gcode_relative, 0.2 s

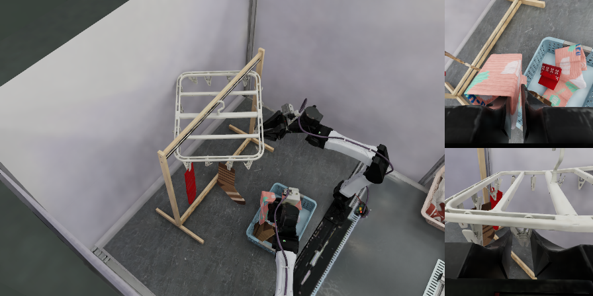R 393 -155 427, 68 71 18, 70 -70 13, 28. L 214 -7 241, 63 -67 -39, -78 -55 -31, 11. Camera 0 612 1563, 33 -45 -83, -80 -59 0

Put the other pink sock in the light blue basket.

T1 G91 G1 X10.5 Y-12.9 Z0.8 A0.5 B0.0 C5.5 S25.3
T2 G91 G1 X-6.3 Y-1.6 Z-16.9 A2.7 B0.4 C-4.5 S0.0
